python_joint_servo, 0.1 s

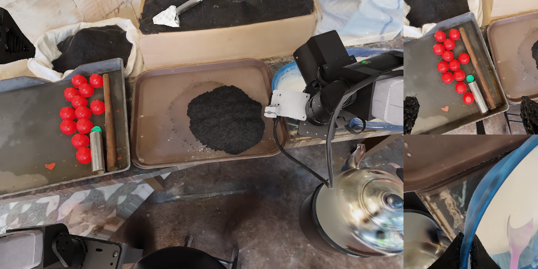R joints 29 102 69 -40 13 -58, 354 -162 69, 36 -7 -93, 93 -9 36, 9. L joints 13 77 99 -83 6 11, 276 361 316, 49 2 -87, 1 -100 -2, 94. Camera 54 2 551, 43 14 -89, 15 -99 -8
right.servo_j([0.505, 1.772, 1.209, -0.707, 0.231, -1.006])
right.gripper.move(0.009)
left.servo_j([0.232, 1.337, 1.736, -1.456, 0.099, 0.200])
left.gripper.move(0.094)

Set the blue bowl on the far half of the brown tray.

right.servo_j([0.510, 1.715, 1.270, -0.749, 0.263, -1.001])
right.gripper.move(0.000)
